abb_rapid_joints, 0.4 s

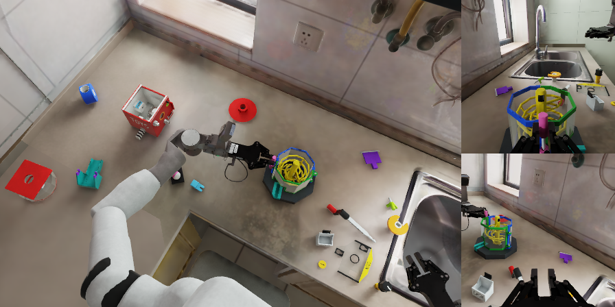R joints 102 114 -123 -108 64 -23 42, 381 -338 212, 70 70 -12, 71 -69 14, 14. L joints -28 38 35 -70 -46 -10 -64, 493 91 124, 22 -98 0, -98 -22 0, 11. Camera 99 26 1024, 36 19 -91, 47 -88 0
T_ROB_R: MoveAbsJ [102.5,113.5,-123.3,-107.7,64.2,-22.6,42.3], vmax, fine, tool0;
T_ROB_R: g_MoveTo 13.7;
T_ROB_L: MoveAbsJ [-28.5,37.8,35.0,-70.5,-45.6,-9.6,-63.8], vmax, fine, tool0;
T_ROB_L: g_MoveTo 11.4;

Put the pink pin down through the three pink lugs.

T_ROB_L: MoveAbsJ [-28.6,37.5,35.3,-69.3,-45.5,-10.5,-64.2], vmax, fine, tool0;
T_ROB_L: g_MoveTo 0.0;
